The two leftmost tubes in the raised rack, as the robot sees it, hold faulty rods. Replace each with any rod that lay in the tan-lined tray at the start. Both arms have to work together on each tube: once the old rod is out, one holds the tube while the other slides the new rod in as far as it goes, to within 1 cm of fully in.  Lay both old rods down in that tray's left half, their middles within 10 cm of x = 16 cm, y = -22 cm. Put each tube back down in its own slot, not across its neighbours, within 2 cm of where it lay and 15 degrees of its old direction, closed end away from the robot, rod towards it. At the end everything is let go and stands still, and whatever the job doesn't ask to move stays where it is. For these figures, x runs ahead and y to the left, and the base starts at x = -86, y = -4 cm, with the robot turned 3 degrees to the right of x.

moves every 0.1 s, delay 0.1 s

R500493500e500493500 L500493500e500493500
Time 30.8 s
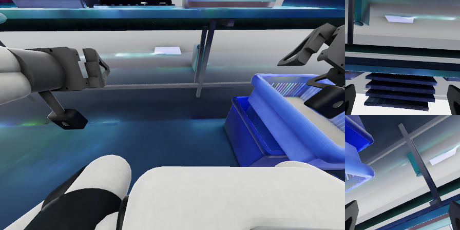C546 R574533318496565576413461530089e616561231 L448531316500539592400505497089e416568225

R500486500e500486500 L501487500e500486500
R499484501e500482501 L501484500e502483500
R498488502e498483501 L502487500e505484499
R498491502e497487500 L502492501e507489499
R499495501e496491496 L502499501e509497500
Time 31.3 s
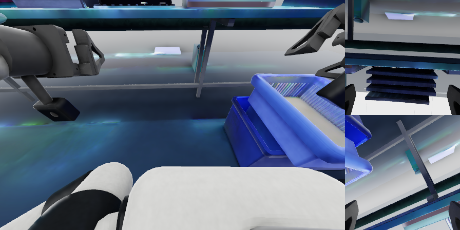C546 R574526318497564577412461529089e617556232 L448524316500539592400505498089e414562225

R499497500e496494496 L501497500e509499500
R499499500e496498497 L500496499e508500500
Re496499497 Le508501499
Re496499498 Le508502499
Le508502499
Le508502499
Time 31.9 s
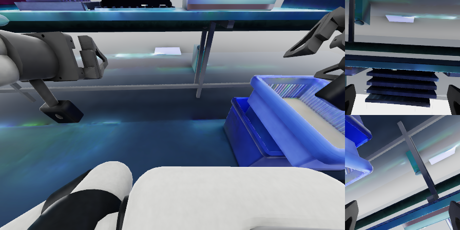C546 R579526316498565576413461531089e621554229 L454524317502540592400505500089e418561227

Le508501499
Le508501499
Le508501500
R500492500e500492500 L500492499e500492500
R500485500e500485500 L500485500e500485499
R500480501e500479499 L501483501e501481500
R501477500e499476498 L501482501e501479500
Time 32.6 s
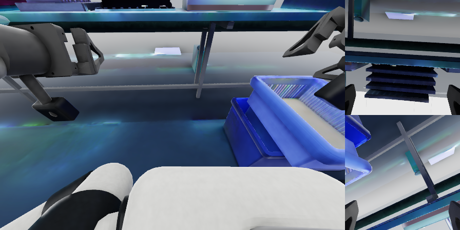C546 R579525316498565576413461531089e621553229 L454521317502539592400505500089e417559227

R501476500e500476499 L500478500e501478500
R501478500e499476498 L501480501e501479500
R501476500e499475497 L501481502e501478501
R501476500e500475499 L499476500e501478501
R501478500e499476497 L500479500e501479500
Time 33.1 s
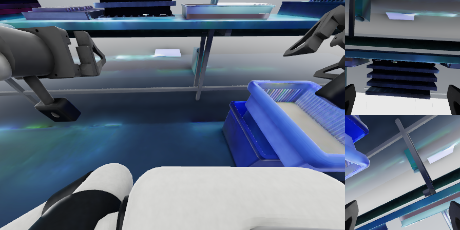C546 R575528316497565576413461531089e617556229 L450525316502539592400505500089e414563226

R500477500e499474496 L501481501e502478500
R501477500e499475498 L500477501e501478500
R500477500e500476499 L500476500e500477501
R501478500e499477498 L500480501e501479500
R501477500e499475498 L500481501e501479500
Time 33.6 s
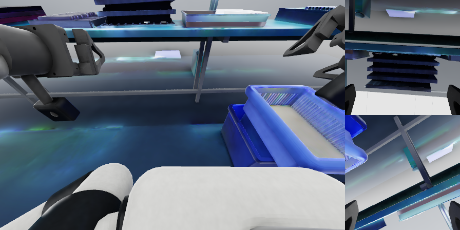C546 R575525319498565576413461531089e617554232 L450523320502540592400505500089e413560230

R501477500e500476499 L500476500e501478500
R500478500e500477499 L500478501e500478500
R500479500e499477498 L500481501e501479500
R501477500e499475497 L500481501e501479500
R501477500e500476499 L500476500e501478501
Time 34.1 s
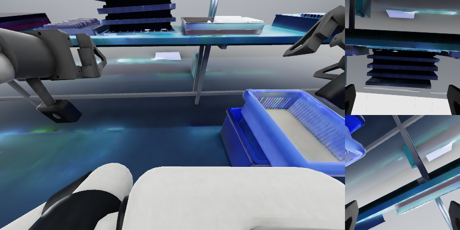C547 R573530321497565576413461530089e616558234 L448528320501540591400506499089e413565229

R500478500e500477500 L500477501e500478501
R500478500e499477498 L500481501e501479501
R501477500e499475498 L500481501e501479500
R501477500e500476499 L500476500e501477500
R500478500e500477500 L500478501e500477500
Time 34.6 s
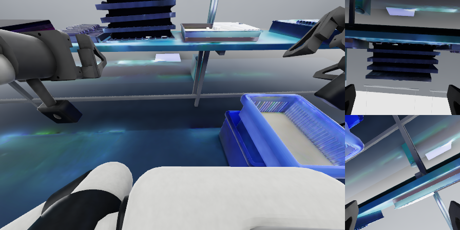C546 R575527318497565576413461530089e617556231 L450525317501540592400506499089e414563227

R500478500e499477498 L500481501e501479501
R501477500e499475498 L500481502e501479501
R501477500e500476499 L499476500e501478500
R501477500e500477500 L500477500e500478500
R501478500e499477498 L500481501e501479501
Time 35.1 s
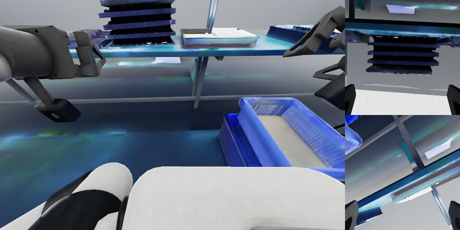C547 R575528321497565576413461530089e617556234 L450525321502539592400505500089e414562231

R501477500e499475498 L501481502e501478500
R501476500e500476499 L500476500e501477500
R500478500e500477500 L500478500e500478500
R500479500e499477498 L500481501e501480501
R501477500e499475498 L500480502e501479501
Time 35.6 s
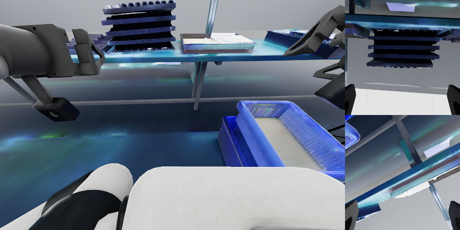C546 R575523318497565576413461530089e617552231 L450521318502540592400505500089e413558228

R501477500e500476499 L500476500e501477500
R501477500e500477500 L500477500e500477500
R500478501e500477499 L500481501e501479500
R501477500e499475498 L500481502e501478501
R501476500e500476499 L499477500e501478501
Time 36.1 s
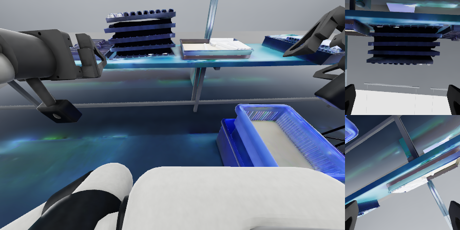C546 R574527318497565576413461530089e616556232 L449525319502540592400506500089e413562228

R501478500e500477499 L499477501e500478501
R500478500e499477498 L501480501e501479501
R501481500e499479498 L501485501e501482500
R501488500e500487499 L500488500e501489500
R501495500e500494499 L499495500e501495500
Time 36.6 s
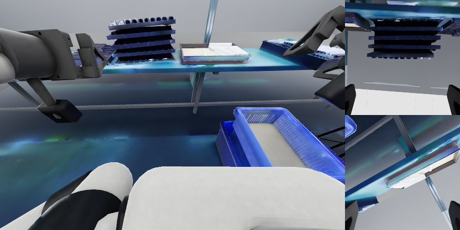C547 R576527315498565576414461532089e617555228 L451525317503540592400505501089e414562227

R501497500e499496498 Le501498500
R501497500e499496498 Le501498500
R500498500e499496498 Le501498500
R500498500
hold
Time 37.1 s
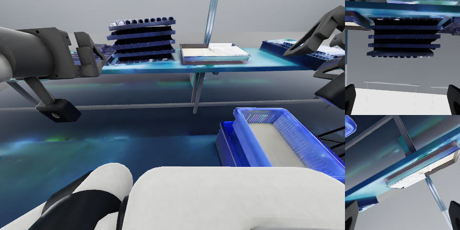C546 R576527318497565576413461530089e619555232 L451524318502540592400506500089e415562228

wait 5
R501492500e500492500 L500492500e500492500
R501485500e500485500 L501485500e500485500
R499481500e499480498 L502483500e501481499
R499480500e499477496 L502481500e501478498
R499480500e499477497 L500478500e501478499
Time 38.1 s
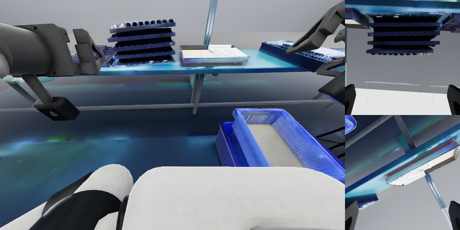C547 R576526317498565576413461531089e617555232 L450524318502540592400505500089e413561228

R499481500e499478496 L501480501e501479499
R499479500e499476496 L502479500e502478498
R499479500e499477497 L501478500e501478499
R499481500e499477495 L501480500e502479498
R500480500e498476494 L501479500e502478497
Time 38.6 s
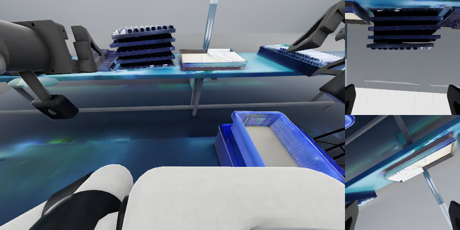C546 R574521317498565576413461531089e616551232 L448519318502540592400505500089e411557229

R500479499e499476496 L501479500e502478498
R499480500e499478497 L501478500e501478499
R499481500e499478496 L502479500e501479499
R499480500e499477496 L501480500e502478498
R499480500e499477497 L500479500e501479499
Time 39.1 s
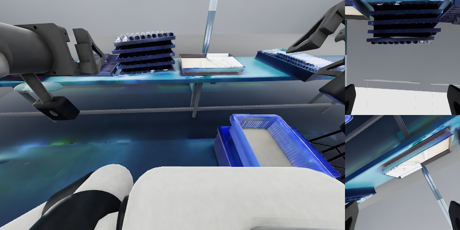C546 R579526317499565576414461532089e620555231 L454524320503540592400504501089e416561230

R499481500e499478496 L501480500e502479498
R499479500e499476495 L501479499e502478498
R499479500e499477497 L501479500e501478499
R499481500e499478495 L502480500e502479498
R499480500e498476494 L501478500e502477497
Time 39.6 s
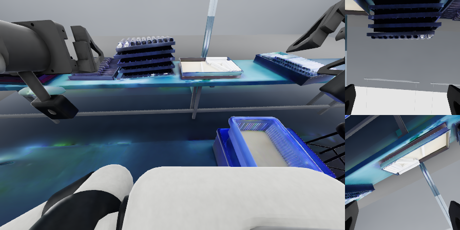C547 R574524315498565576413461530089e617553231 L449522315501540592400505499089e412559225

R500480499e499477495 L501478499e502478498
R499480500e499478497 L500478500e501479499
R499481500e499478496 L501480500e501479499
R499479500e499476496 L501479500e502478499
R499480500e499478497 L501479500e501479499
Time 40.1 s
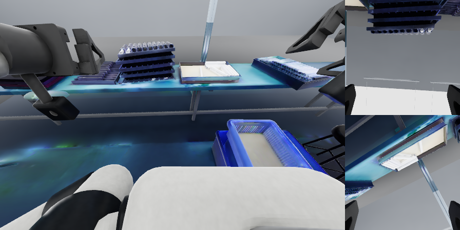C546 R576526318498565576413461531089e618555233 L450524318501540592400505499089e414561228

R499489500e499486496 L502488500e502487499
R500494500e499491495 L501493499e502493498
Re499496496 L501498500e502498499
Re499498496 Le502499499
Re499498496 Le502500499
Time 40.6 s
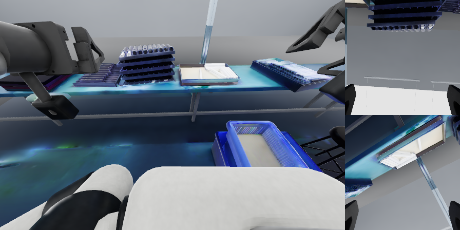C545 R580523320498565576413461530089e622552235 L454521320501540592400505499089e418558230

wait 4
B505500500
B510501500
B514502500
B518502500
B519503500
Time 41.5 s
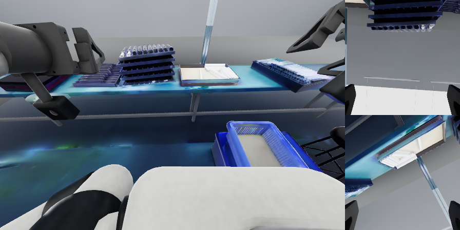C546 R573527319498565576413461531089e615557233 L447525319501540592400505499089e411562229

B519503500
B519503501
B519503500
B519503500
B519504500
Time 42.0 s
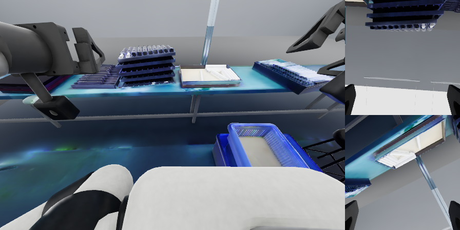C546 R576522319497565576413461530089e619552234 L450520318500540592400505498089e415557227

B519504500
B519504500
B519503500
B519503500
B519503500
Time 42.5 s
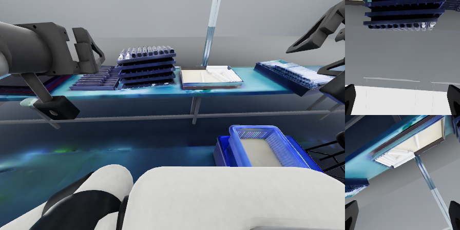C546 R579527317498565576414461531089e621556231 L453525318502540592400505500089e416562228

B519504500
B519504500
B519504500
B519503500
B519503500
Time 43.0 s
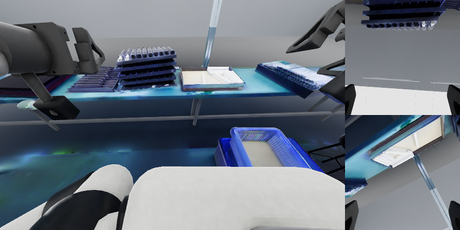C546 R575526317498565576413461531089e617556231 L449524318502540592400505500089e413562227

B519503500
B519503500
B519504500
B519504500
B519504500
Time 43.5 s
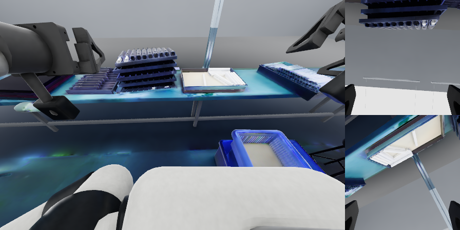C546 R575525319497565576413461530089e618555234 L449524319501540592400505499089e413561229

B519503500
B519503500
B519503500
B519503500
B519504500
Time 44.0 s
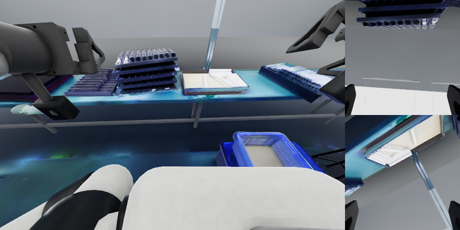C546 R575528315498565576413461531089e616557229 L449526316502540592400505500089e412563226

B519504500
B519504500
B519503500
B519503500
B519503500
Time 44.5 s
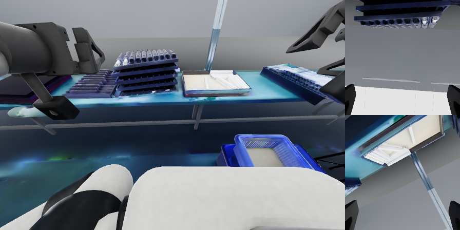C545 R575524320497565576413461530089e618553235 L449522320501540592400505499089e413559229

B519503500
B519504500
B519504500
B519504500
B519503500
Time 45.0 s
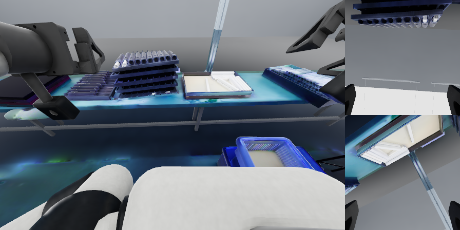C546 R577525318498565576413461531089e619555233 L451523319502540592400505500089e414561229

B519503500
B519503500
B519503500
B519504500
B519504500
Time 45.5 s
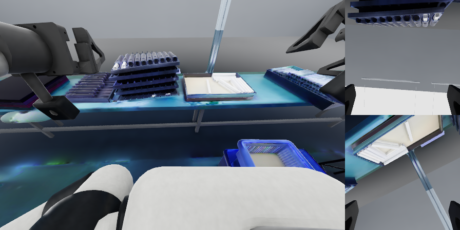C546 R577525319497565576413461530089e619554234 L451523319501540592400505499089e415560229

B519504500
B520503500
B520503500
B519503500
B519503500
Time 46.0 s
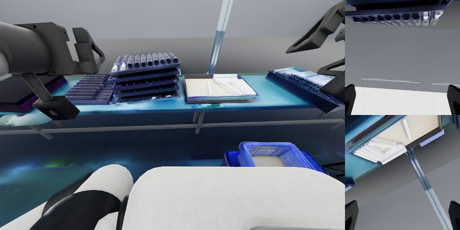C546 R574526321498565576413461531089e616555236 L448524322502540592400505500089e412561232

B519504500
B519504500
B519504500
B519503500
B519503500
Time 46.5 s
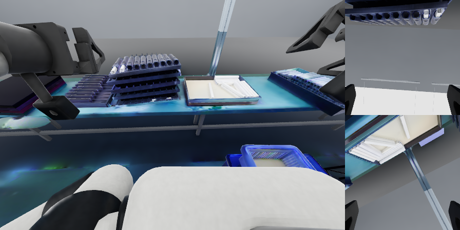C546 R575523318498565576413461531089e617553232 L450522319502540592400505500089e413559229

B519503500
B519503500
B519504500
B519504500
B519504500
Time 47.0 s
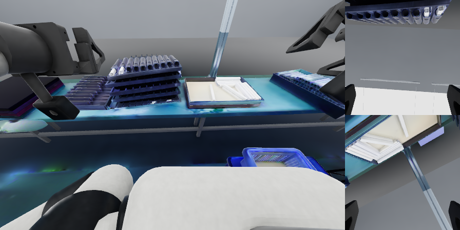C546 R577523323497565576413461530089e619553238 L451521322501540592400505499089e415558232

B519503500
B519503500
B519503500
B519504500
B519504500
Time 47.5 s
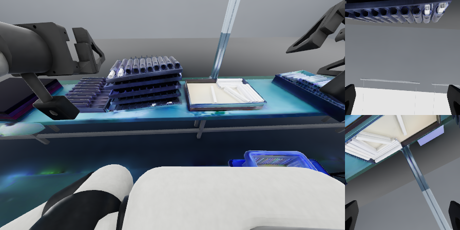C546 R574527317498565576413461531089e616556232 L448525317502540592400505500089e412562227

B519504500
B519503500
B519503500
B519503500
B519503500
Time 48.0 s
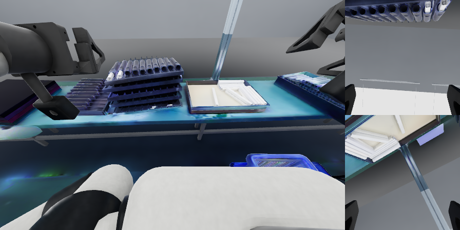C545 R577525317499565576414461532089e617554231 L451523320503540592400505501089e413560230

B519504500
B519504500
B519504500
B519503500
B519503500
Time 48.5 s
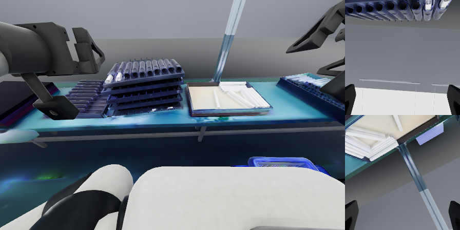C546 R576526320497565576413461530089e618555235 L450524319501540592400505499089e414561229

B519503500
B519503500
B519504500
B519504500
B519504500
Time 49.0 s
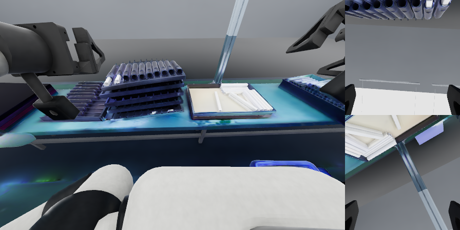C546 R576526319498565576413461531089e618555234 L451524320502540592400505500089e414561230

B520503500
B520503500
B520503500
B519503500
B519504500
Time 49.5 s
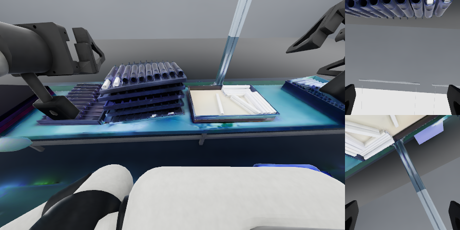C546 R575527322497565576413461530089e618556237 L449525322501540592400505499089e414562231

B519504500
B519504500
B519503500
B519503500
B519503500
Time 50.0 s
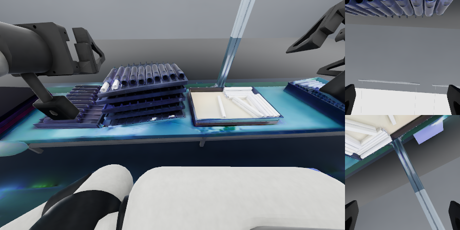C546 R576527317498565576413461531089e618557232 L450525317501540592400505499089e414563227

B519503500
B519504500
B519504500
B519504500
B519503500
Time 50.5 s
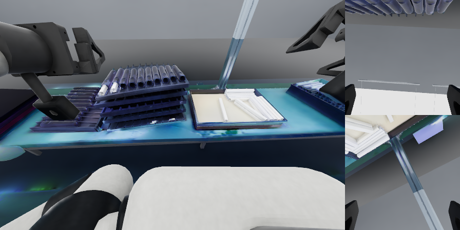C546 R577524317498565576413461531089e618554232 L451523318502540592400505500089e414560228

B519503500
B519503500
B519503500
B519504500
B519504500
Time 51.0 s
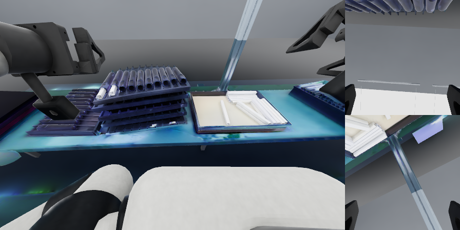C546 R575525313498565576413461531089e617555227 L450524313501540592400505499089e413561223

B519504500
B519503500
B519503500
B519503500
B519503500
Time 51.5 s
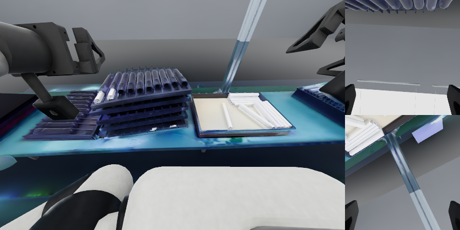C547 R576525320497565576413461530089e619554235 L451523319501540592400505499089e415560229

B514503500
B509502500
B505502500
hold
hold
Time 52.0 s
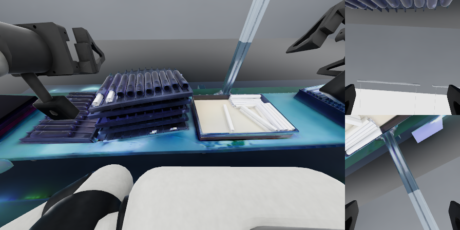C546 R580524314498565576413461531089e622553228 L454522314502540592400505500089e417559224

hold
hold
R492500504498497501460 L498502502497499500460
R484501508497494502460 L497504505494499501460
R466503516493487505467 L493509513486498502461
R454503523490483508488 L489514519480496503482
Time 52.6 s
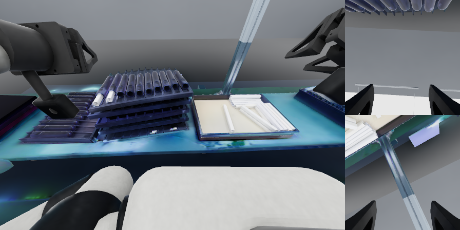C546 R577525315495566575412461528053e622552230 L453522315500542591400505498053e417558225

R446503528489480509500 L489520523476496504500
R442502528489479509500 L489521524475497504500
R442503528488479508500 L489521525477497504500
R464501515494487504500e501453517 L494508513486498504500e497467510
R465499515494486504500e499442518 L494499512489498503500e498460508
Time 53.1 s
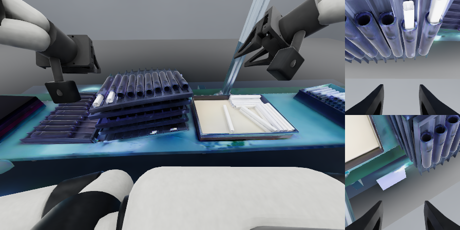C546 R551529328461576553414450508040e623538250 L446536327492575566401498489034e412546241

R476485508500490504500e500453508 L493494507489497503500e498461504
R466485514497488504500 L490503514486497503500e497456511
R475491510496491503500 L495497508488498503500e498457508
R490497506498496500500 L496491502492498504500e499461502
R477497511495491504500 L495494508488498504500e498453511
